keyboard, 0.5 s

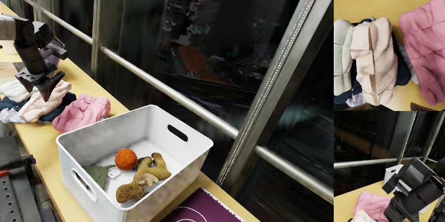R -382 413 689, 9 91 41, 91 9 -40, 74. Camera 551, 10 48 87, 98 -21 0

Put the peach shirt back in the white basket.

> d21 f11 w50 i12 q5
